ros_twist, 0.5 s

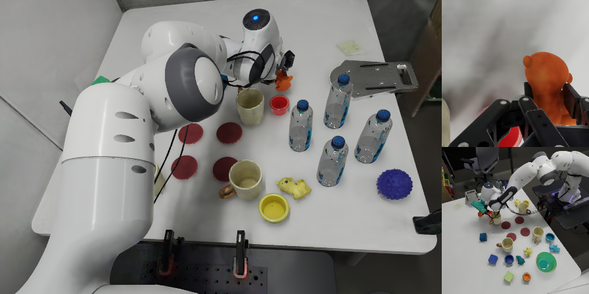R 793 -209 85, 33 -17 -93, 50 -80 32, 39. Camera 16 -196 856, 53 18 -83, 8 -98 -17

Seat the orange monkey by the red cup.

twist: {linear: {x: 0.000, y: 0.000, z: -0.044}, angular: {x: 0.00, y: 0.01, z: 0.00}}
gripper: {position: 0.000}
